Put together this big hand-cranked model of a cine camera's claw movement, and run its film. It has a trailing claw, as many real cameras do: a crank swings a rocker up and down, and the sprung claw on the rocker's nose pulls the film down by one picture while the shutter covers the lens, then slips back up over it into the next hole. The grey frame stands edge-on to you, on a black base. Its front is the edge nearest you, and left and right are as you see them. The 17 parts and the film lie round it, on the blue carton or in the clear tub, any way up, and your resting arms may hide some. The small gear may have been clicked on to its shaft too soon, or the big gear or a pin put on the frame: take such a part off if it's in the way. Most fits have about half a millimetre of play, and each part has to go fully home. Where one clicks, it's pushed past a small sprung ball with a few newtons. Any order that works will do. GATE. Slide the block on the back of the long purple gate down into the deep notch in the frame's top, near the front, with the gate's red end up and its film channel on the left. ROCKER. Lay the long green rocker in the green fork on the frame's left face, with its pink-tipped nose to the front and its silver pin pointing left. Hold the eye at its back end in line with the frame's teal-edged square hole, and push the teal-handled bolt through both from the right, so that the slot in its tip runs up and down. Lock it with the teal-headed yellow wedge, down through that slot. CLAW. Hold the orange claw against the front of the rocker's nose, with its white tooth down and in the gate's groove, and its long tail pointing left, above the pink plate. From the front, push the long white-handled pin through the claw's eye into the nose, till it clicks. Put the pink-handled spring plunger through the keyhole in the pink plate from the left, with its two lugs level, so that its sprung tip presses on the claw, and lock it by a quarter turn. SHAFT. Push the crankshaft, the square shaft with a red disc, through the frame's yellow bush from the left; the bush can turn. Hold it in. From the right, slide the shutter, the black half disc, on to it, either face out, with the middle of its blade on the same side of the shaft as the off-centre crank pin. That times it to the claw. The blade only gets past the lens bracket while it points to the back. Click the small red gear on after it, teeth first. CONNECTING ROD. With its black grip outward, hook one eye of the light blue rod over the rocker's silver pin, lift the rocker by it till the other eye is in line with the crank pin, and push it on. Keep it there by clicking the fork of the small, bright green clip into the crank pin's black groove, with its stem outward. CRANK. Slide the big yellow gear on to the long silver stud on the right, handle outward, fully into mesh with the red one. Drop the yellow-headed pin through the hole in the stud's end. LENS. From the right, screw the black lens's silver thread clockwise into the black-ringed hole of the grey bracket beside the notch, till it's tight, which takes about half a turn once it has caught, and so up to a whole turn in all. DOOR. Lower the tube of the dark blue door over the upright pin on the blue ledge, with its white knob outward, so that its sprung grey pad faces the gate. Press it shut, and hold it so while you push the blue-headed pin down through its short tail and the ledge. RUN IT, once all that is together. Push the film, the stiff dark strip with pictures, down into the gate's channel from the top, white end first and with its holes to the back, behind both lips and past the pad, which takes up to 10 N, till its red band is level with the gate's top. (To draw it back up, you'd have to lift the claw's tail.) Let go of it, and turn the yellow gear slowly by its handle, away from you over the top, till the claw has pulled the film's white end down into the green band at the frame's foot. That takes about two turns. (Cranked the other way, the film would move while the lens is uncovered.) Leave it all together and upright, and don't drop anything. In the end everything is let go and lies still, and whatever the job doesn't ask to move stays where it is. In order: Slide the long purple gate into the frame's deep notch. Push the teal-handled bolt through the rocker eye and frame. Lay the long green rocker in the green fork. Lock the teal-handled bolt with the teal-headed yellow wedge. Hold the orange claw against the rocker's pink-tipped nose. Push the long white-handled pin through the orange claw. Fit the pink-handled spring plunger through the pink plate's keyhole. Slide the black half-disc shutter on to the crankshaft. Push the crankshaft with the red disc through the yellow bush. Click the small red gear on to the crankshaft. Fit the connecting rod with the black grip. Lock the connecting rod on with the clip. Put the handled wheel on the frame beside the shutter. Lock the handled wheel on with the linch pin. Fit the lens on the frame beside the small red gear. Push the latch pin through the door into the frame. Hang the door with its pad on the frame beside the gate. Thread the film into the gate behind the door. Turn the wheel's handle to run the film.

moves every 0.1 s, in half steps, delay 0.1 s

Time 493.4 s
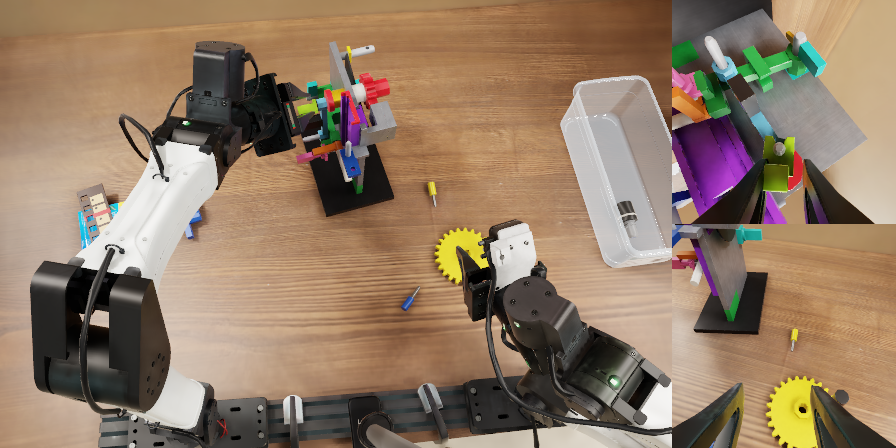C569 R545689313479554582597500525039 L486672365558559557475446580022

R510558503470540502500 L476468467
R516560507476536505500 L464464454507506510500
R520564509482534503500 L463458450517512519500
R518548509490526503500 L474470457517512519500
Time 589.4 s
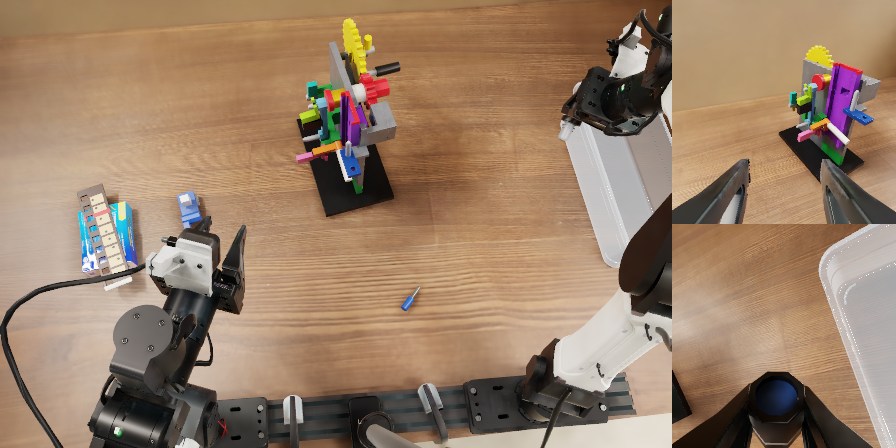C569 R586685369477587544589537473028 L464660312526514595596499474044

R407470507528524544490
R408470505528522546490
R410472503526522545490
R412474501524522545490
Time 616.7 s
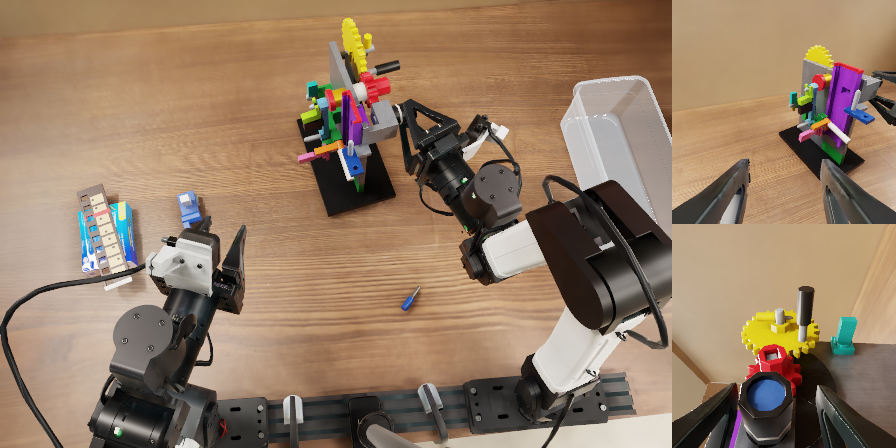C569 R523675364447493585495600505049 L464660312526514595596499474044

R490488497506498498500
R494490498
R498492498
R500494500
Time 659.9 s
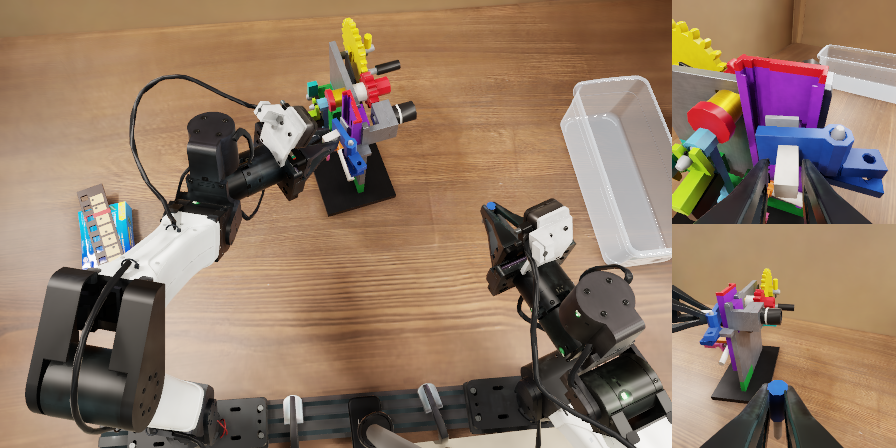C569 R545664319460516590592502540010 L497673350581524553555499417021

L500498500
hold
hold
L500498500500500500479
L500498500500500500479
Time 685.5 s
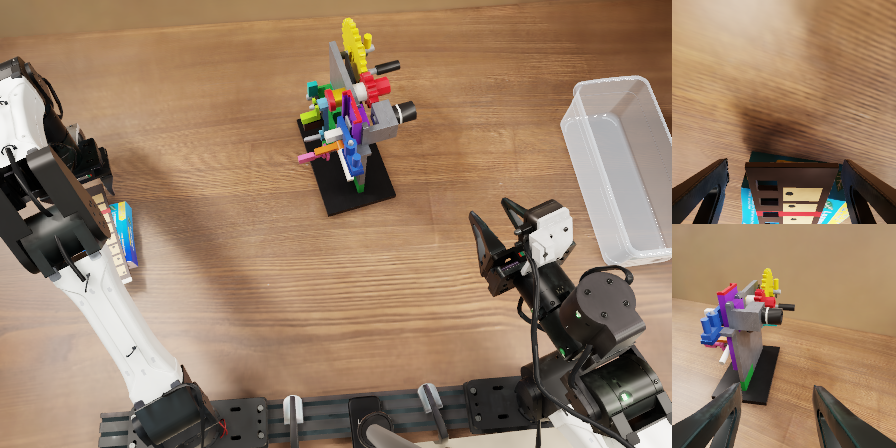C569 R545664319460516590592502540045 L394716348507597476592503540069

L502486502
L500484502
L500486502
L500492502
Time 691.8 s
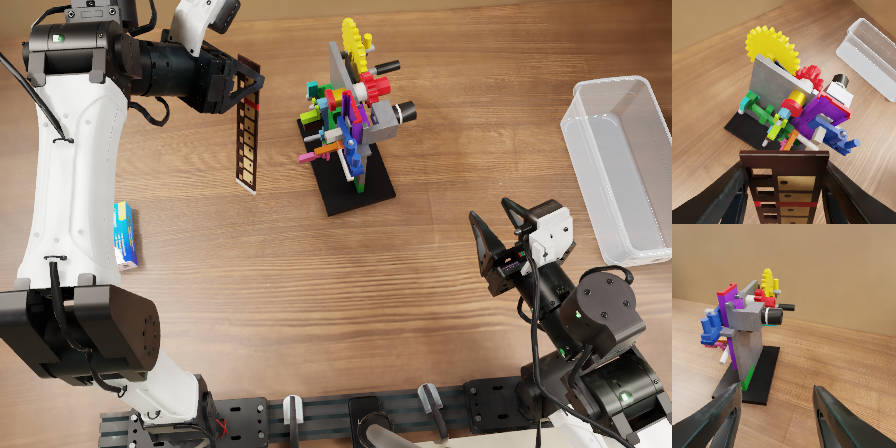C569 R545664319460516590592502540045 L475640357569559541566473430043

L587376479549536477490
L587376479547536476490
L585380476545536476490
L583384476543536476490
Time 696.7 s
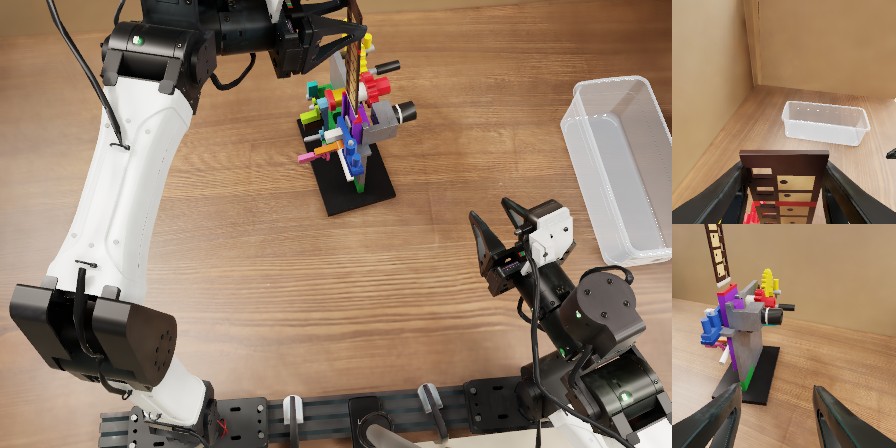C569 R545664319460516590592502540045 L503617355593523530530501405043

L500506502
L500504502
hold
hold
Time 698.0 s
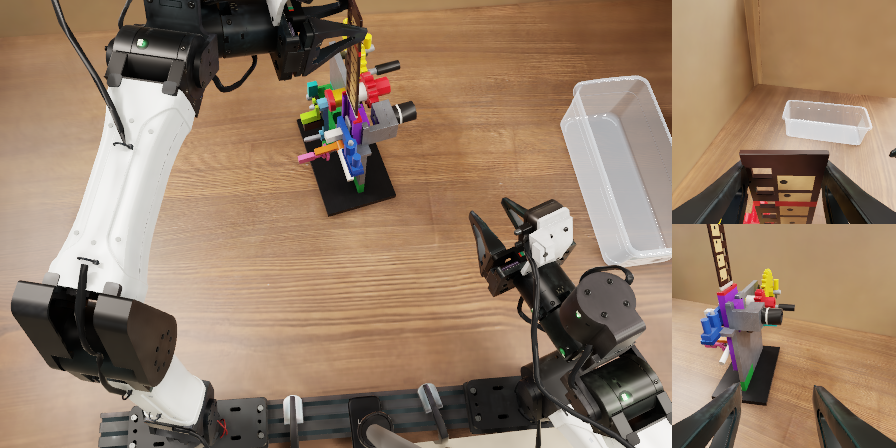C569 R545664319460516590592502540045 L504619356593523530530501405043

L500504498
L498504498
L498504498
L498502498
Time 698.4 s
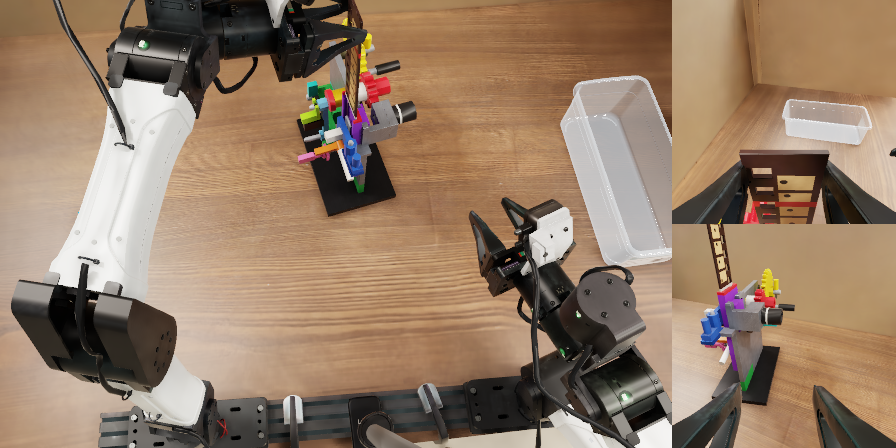C569 R545664319460516590592502540045 L504620356593523529530501405043

hold
L498498498
L498494496
L498494496
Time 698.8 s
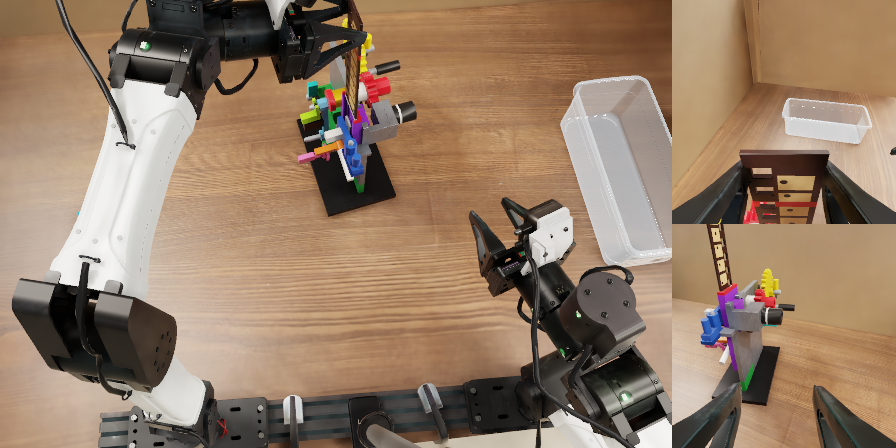C569 R545664319460516590592502540045 L504621356593523529530501405043

L498494496
L498494496
L498492496
L498492496
L498492496
L498494498
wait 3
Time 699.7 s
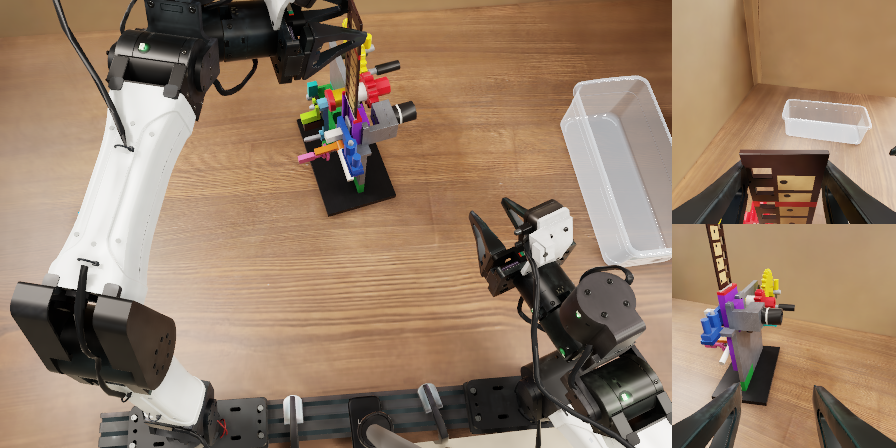C569 R545664319460516590592502540045 L504620355593523530530501405043

L500502500
hold
L500504500
L500506500
L500508500
L500508500
L500510500
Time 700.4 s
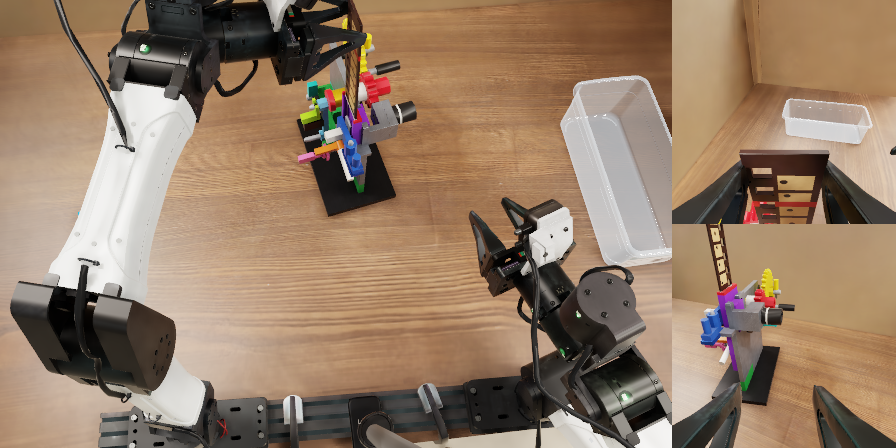C569 R545664319460516590592502540045 L504621356593523530530501405043

L500510500
L500512498
L500512498
L500514500
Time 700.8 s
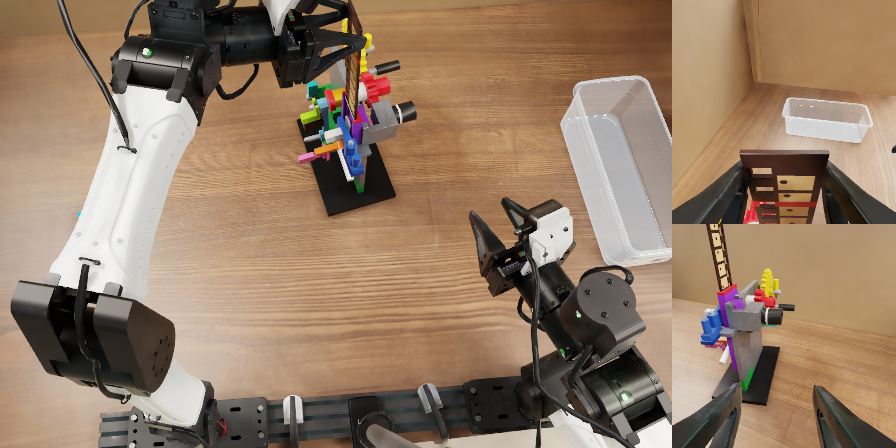C569 R545664319460516590592502540045 L504622356593523530530502405043

L500518500
L500516500
L500512500
L500506500
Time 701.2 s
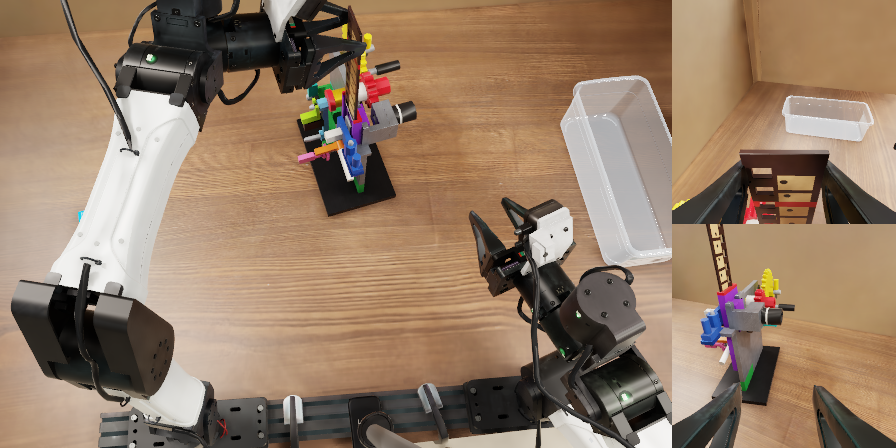C569 R545664319460516590592502540045 L504625356593523530530501405043

hold
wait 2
L500504498498500500490
L500508498
L500514498
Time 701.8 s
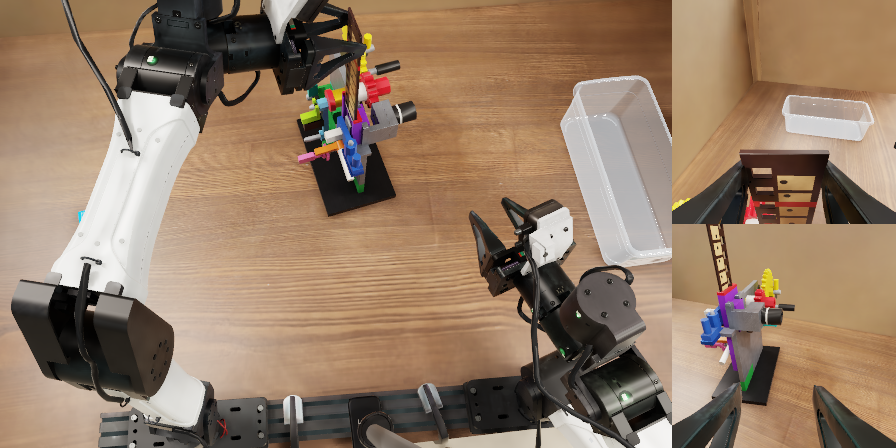C569 R545664319460516590592502540045 L504625355593523530530502405043

L500522500
L500524500
L500526500496500502490
L500528500
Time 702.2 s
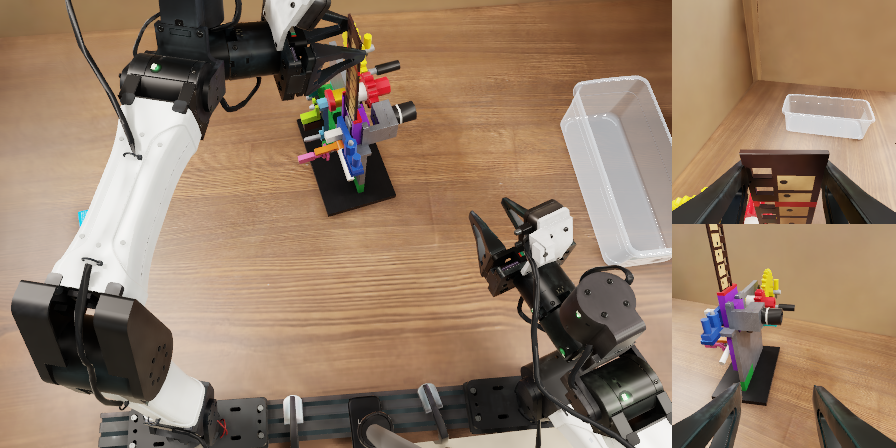C569 R545664319460516590592502540045 L504627355593522530530503405043

L500534502494500502490
L500540504492500502490
L502548506492500502490
L502554506490500501490
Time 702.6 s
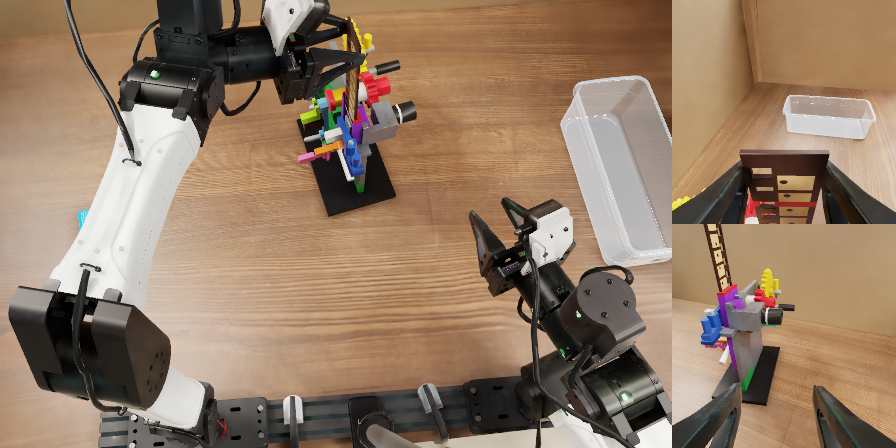C569 R545664319460516590592502540045 L503628354593521530530505405043

L502558508488500503490
L501566512486500503490
L503572512486500505490
L503580514486500505490
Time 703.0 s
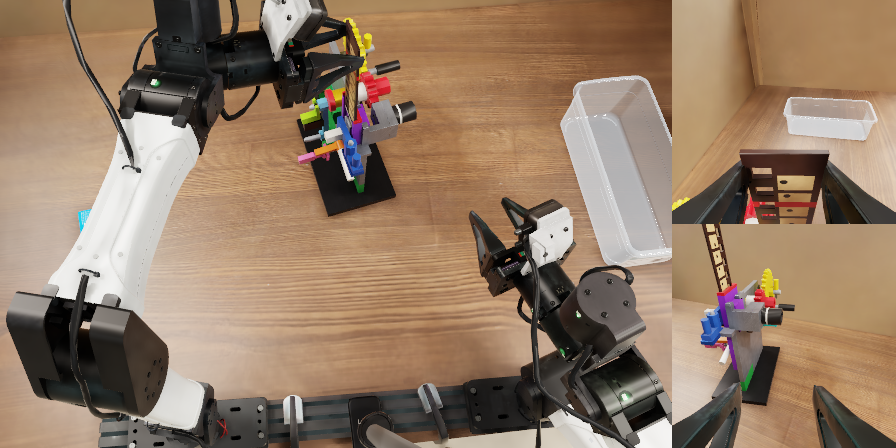C569 R545664319460516590592502540045 L503628353593519531530506405043

L503586514486500505490
L503592516484500507490
L505600516484500509490
L505606516482500509490
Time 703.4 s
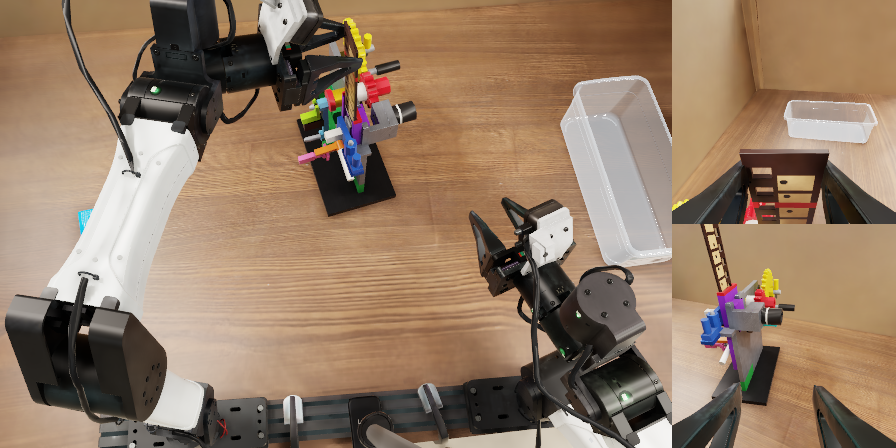C569 R545664319460516590592502540045 L503628353594517531530507405043

L505612518481500511490
L507616518481500511490
L507620518483500511490
L507622518481500513490
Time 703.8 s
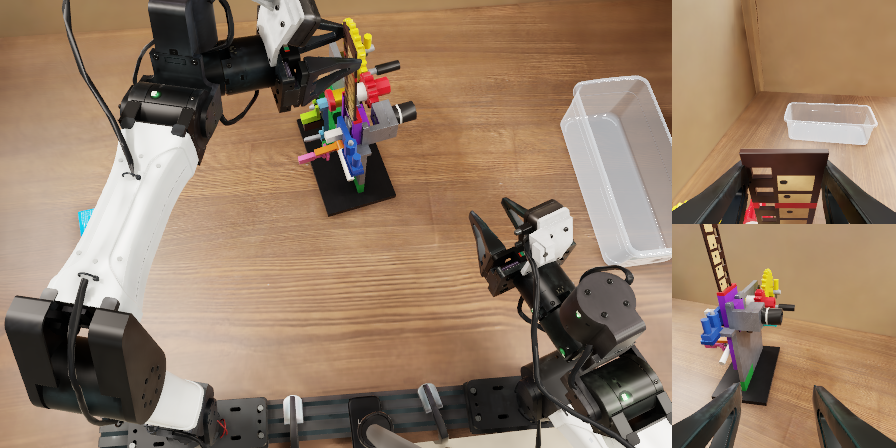C569 R545664319460516590592502540045 L502628353594515531530507405043

L509626518481500515490
L509630518481500515490
L509634518481500515490
L509632520481500515490
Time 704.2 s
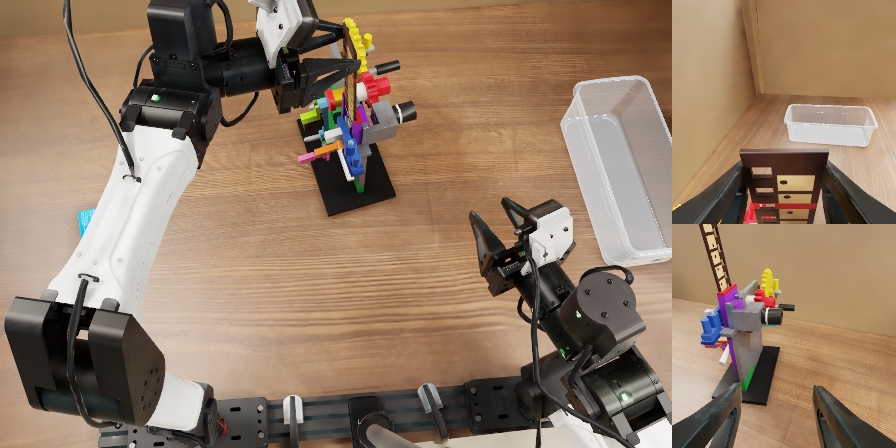C569 R545664319460516590592502540045 L502628353594514531530508405043

L509632520481500515490
L500500500500500500490
hold
L500512502
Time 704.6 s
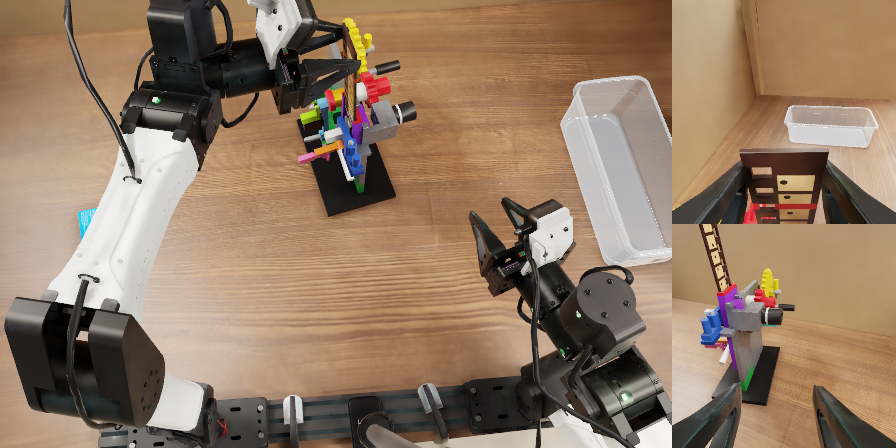C569 R545664319460516590592502540045 L502628353594513531530508405043

L500512502
L504510506492500506490
L505508512488498507490
L505504516489498509490
L507502520487500509490
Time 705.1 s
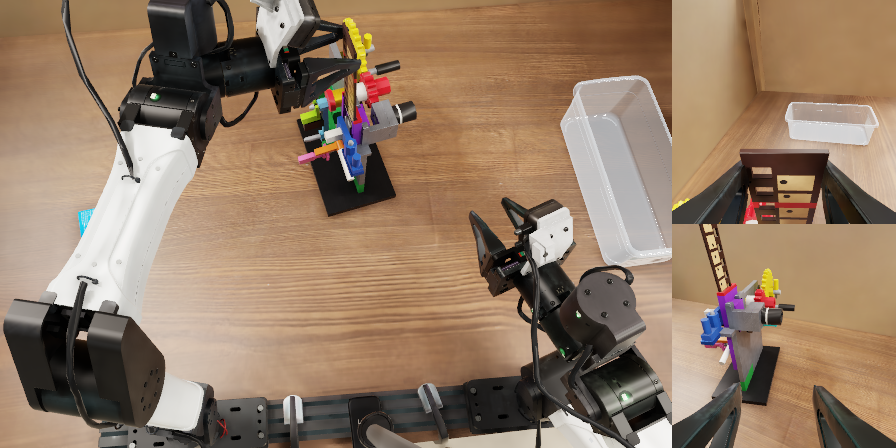C569 R545664319460516590592502540045 L502628353593517532531506405043

L511500523487502509490
L511500523488502507490
L509502518492500506490
L505506516494500502490
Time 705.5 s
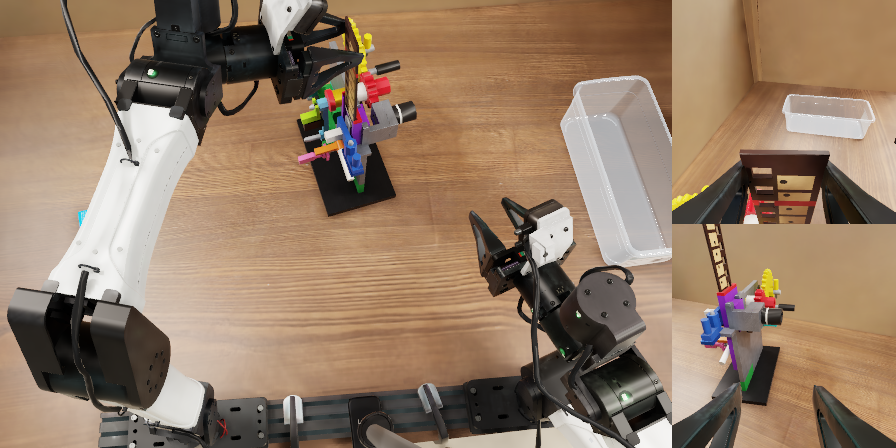C569 R545664319460516590592502540045 L503627354593523530530503405043

L503508514494498502490
L503508514494498502490
L503508514494498502490
L503508514494498502490
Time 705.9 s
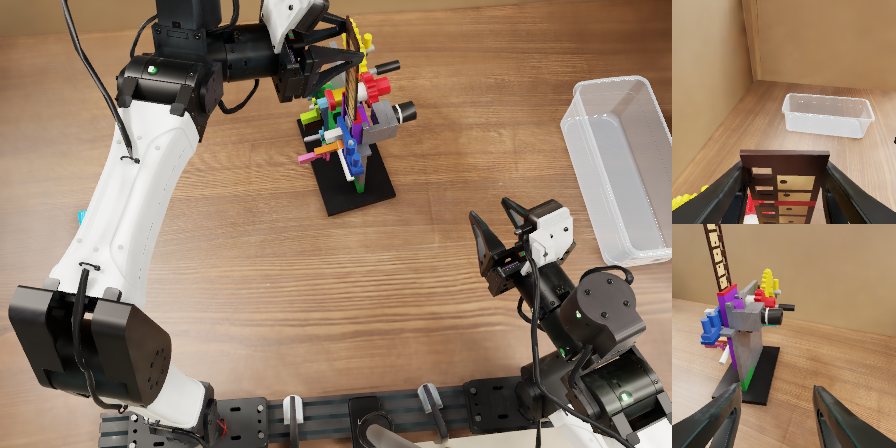C569 R545664319460516590592502540045 L503627354593523530530503405043

L503508512
L503506510
L502506508
L502504504
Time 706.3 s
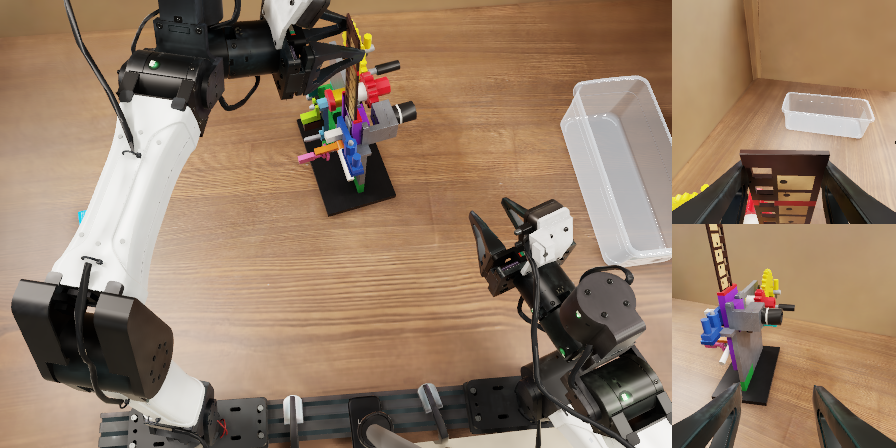C569 R545664319460516590592502540045 L503627356592524530530501405043

L502504502
L502504502
L502504502
L502504502
L502504502
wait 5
L496504500
L492506500
L492508500
L492510500
L492512500
L492514500498498500490
L492516500
L492518500
L490520499
L490522497496498502490
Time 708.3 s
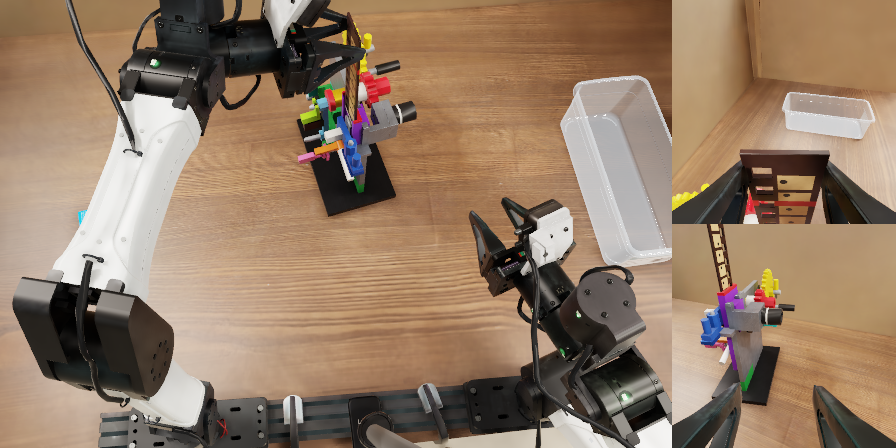C569 R545664319460516590592502540045 L504627356592524530531500405043

L490524497494498502490
L490526497494498502490
L490528495492498502490
L490532495492498504490
L488530495490498503490
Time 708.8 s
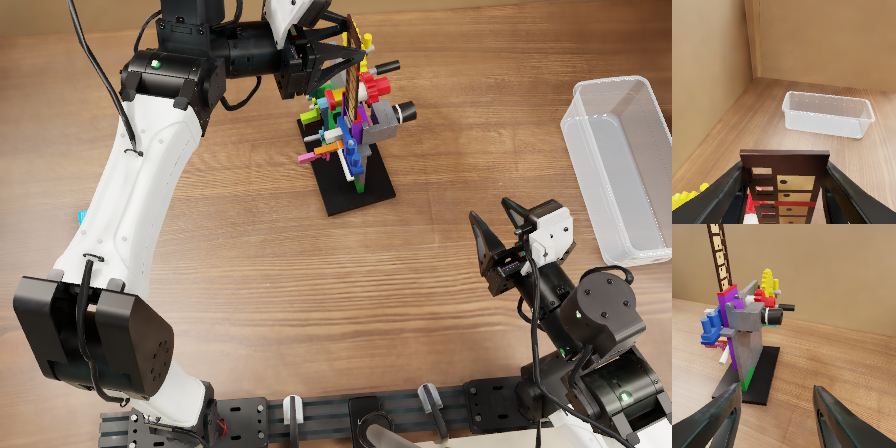C569 R545664319460516590592502540045 L504628356592524530531500405043

L488532495490498503490
L488532495490498501490
L488534497488496501490
L488536495486496503490
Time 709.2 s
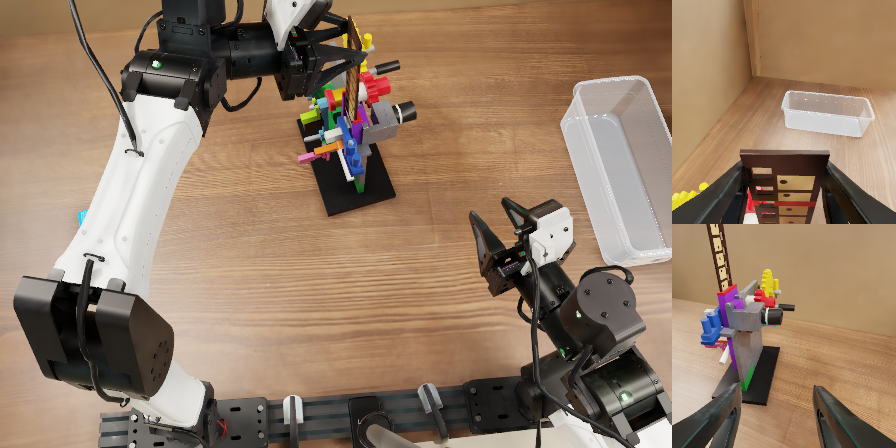C569 R545664319460516590592502540045 L504629356592525529530500405043

L488530495488496501490
L488522495490496501490
L488522495490496501490
L488518495490498499490
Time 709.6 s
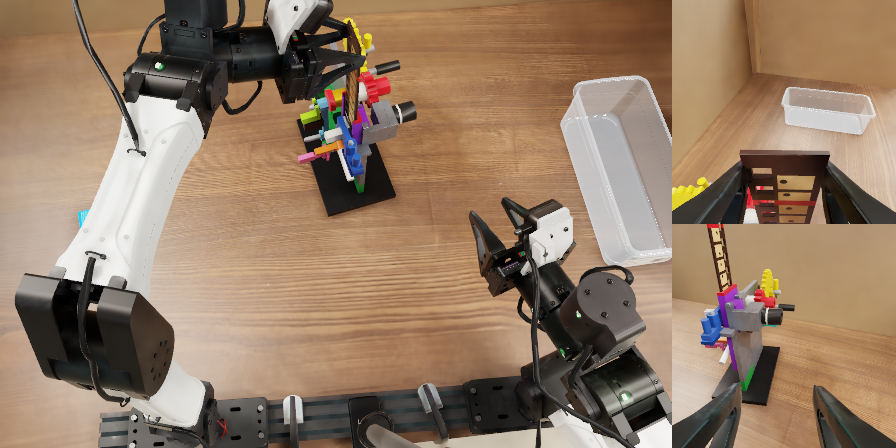C569 R545664319460516590592502540045 L504630356592525529531499405043

L488518495490498499490
L490514493490498499490
L494506492492500500490
L494500492494500498490
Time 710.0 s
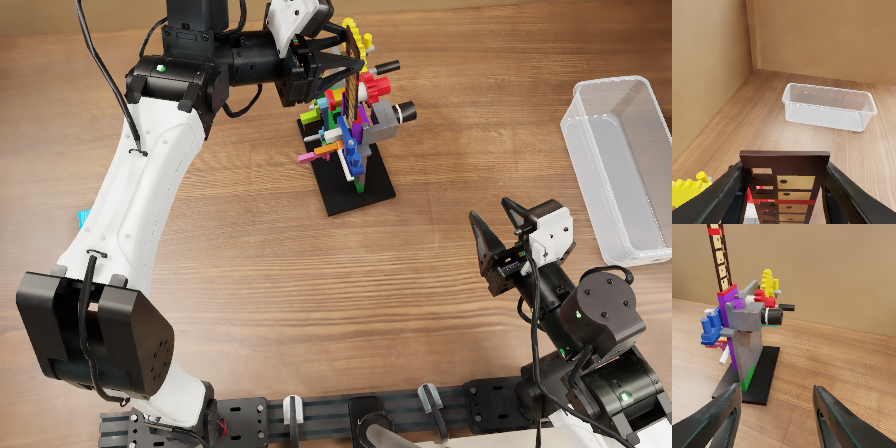C569 R545664319460516590592502540045 L503633356591527530532498405043

L496496492
L499496490
L501494490
L500494492
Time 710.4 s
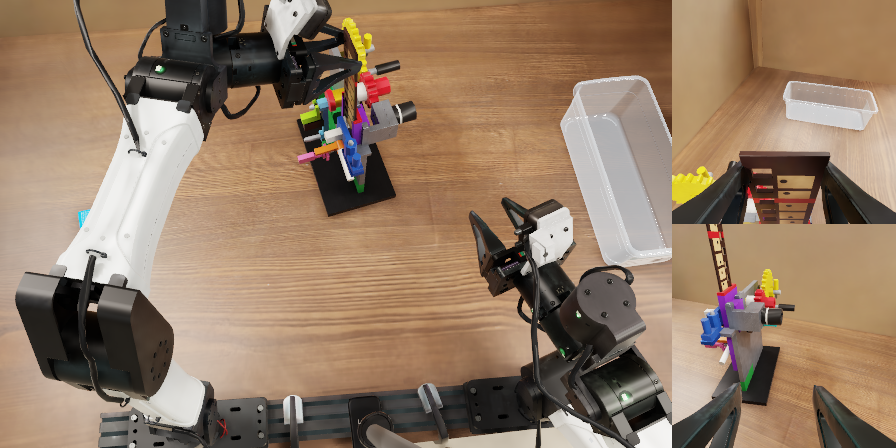C569 R545664319460516590592502540045 L503634356591528530532498405043

L504500494502502496490
L508506494506504494490
L510512497508504494490
L510518499504504496490
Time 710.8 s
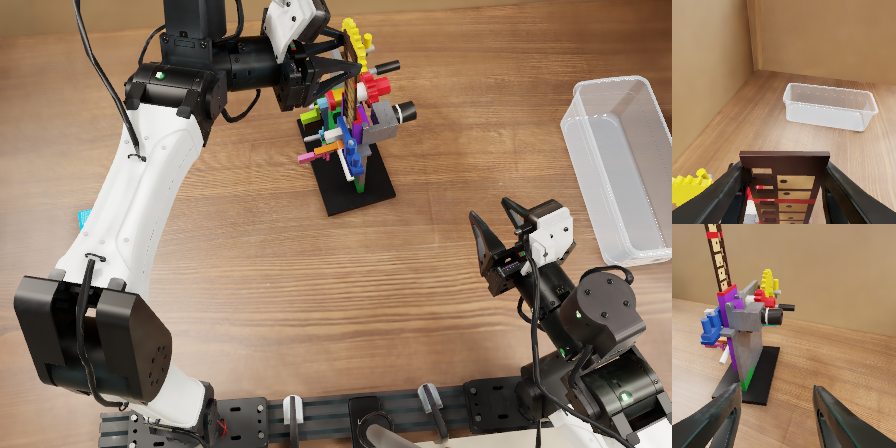C569 R545664319460516590592502540045 L503634355592524530531500405043

L508524502
L508530504
L508536504
L508542506
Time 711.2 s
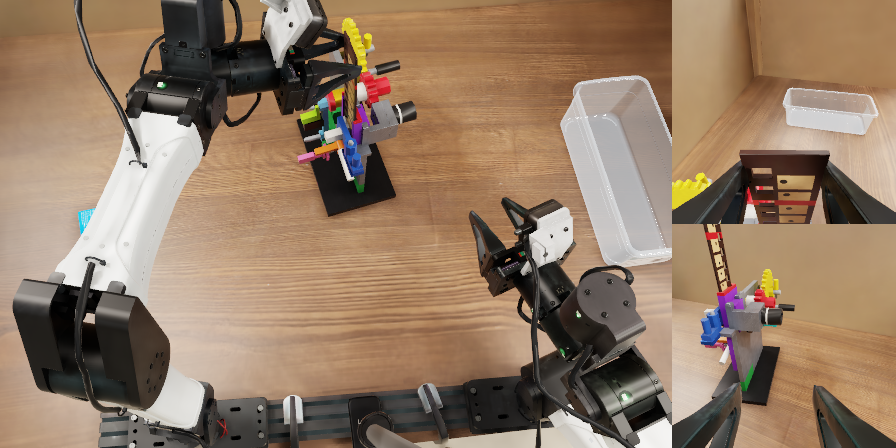C569 R545664319460516590592502540045 L503634355593522531531501405043

L508548506
L506554508
L508560508496502504490
L507566510496502506490
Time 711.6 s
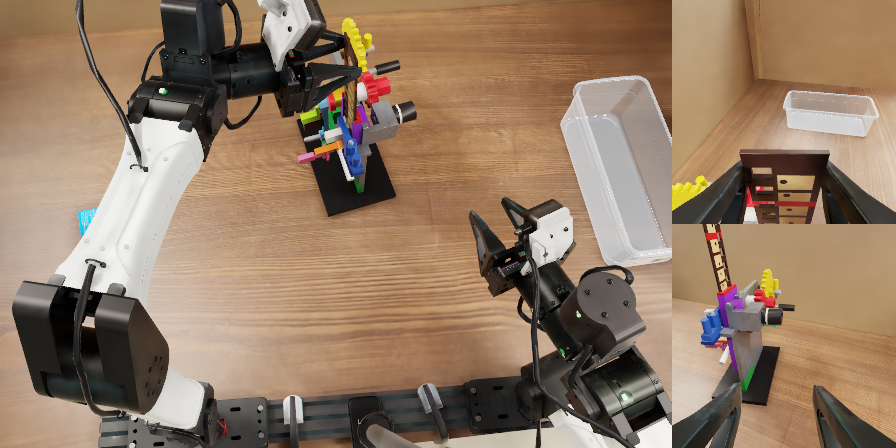C569 R545664319460516590592502540045 L503634355593520531531503405043

L505572510496502506490
L505578512494500508490
L505580512494500508490
L505586512493500510490
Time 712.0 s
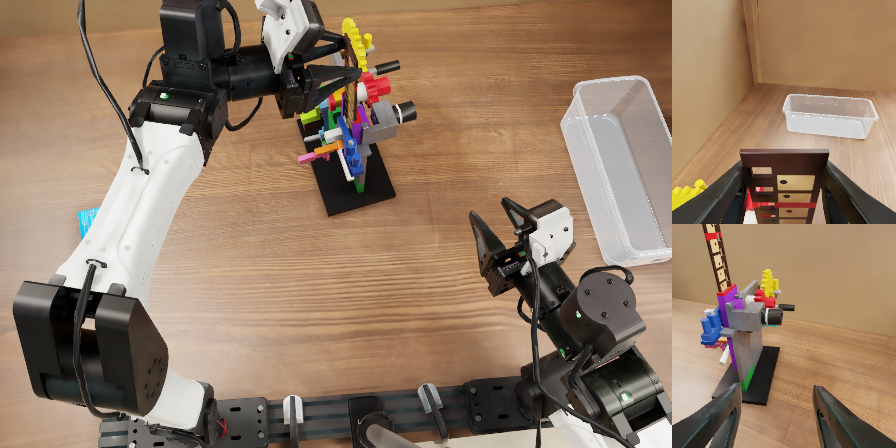C569 R545664319460516590592502540045 L503634354594518531530504405043

L507592512493500510490
L507598514493500512490
L505604514493500512490
L507610512493500512490
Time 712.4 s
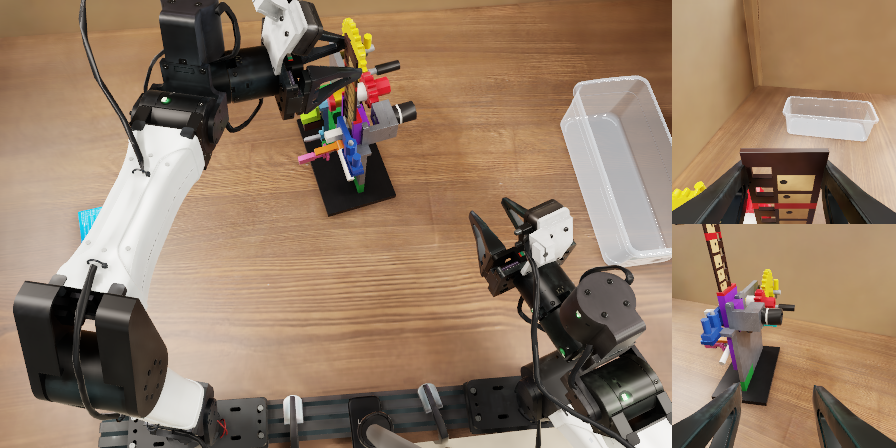C569 R545664319460516590592502540045 L503634354594516531530504405043

L507616512491500514490
L507616512491500516490
L507622512491500516490
L507628512491500516490
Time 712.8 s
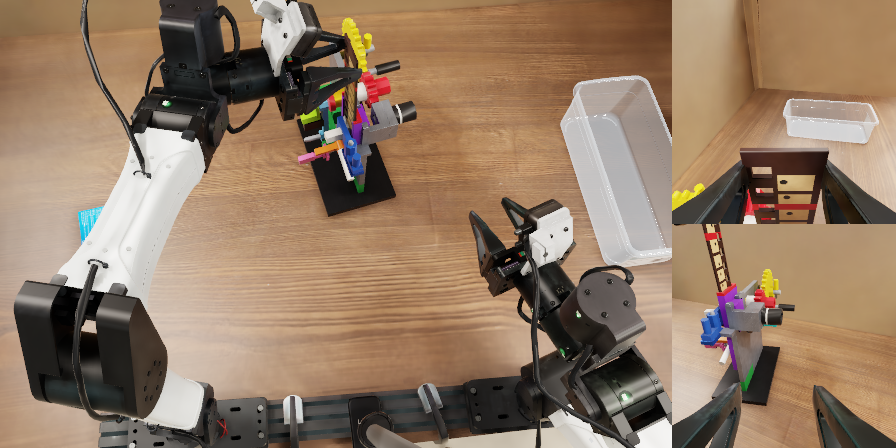C569 R545664319460516590592502540045 L503634354594515531530504405043

L507628512491500516490
L507628512489500517490
L500500500500500500490
hold
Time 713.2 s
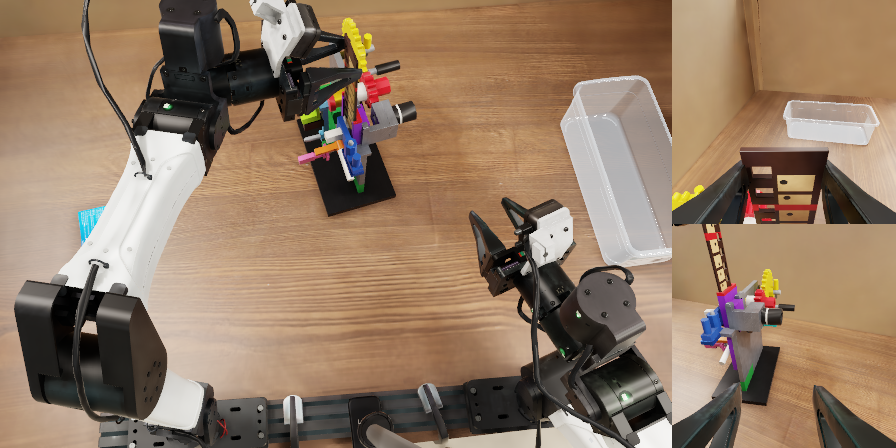C569 R545664319460516590592502540045 L503634354594514531531504405043

L500508500
L502512500
L506508504496500506508
L508504506493500510500
L511498511493502514500
L513494515495502514500
L511494515500502508500
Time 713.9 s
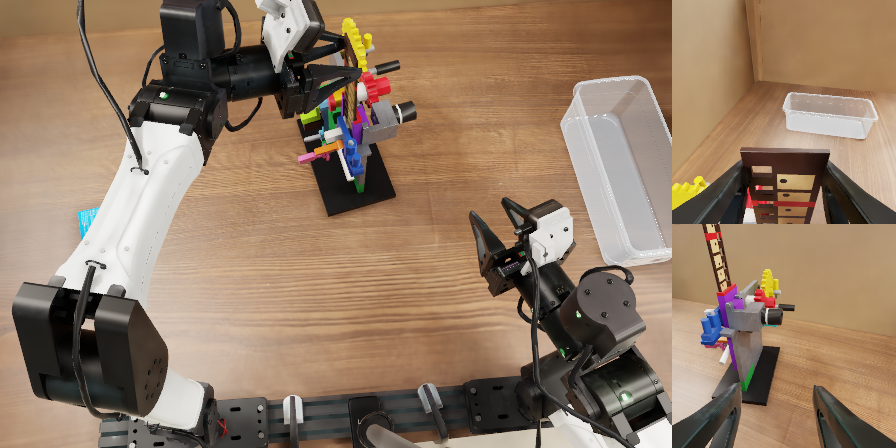C569 R545664319460516590592502540045 L503634355593522530531500405044

L511494513
L511494511506502502500
L509492511506502502500
L511492511506502502500
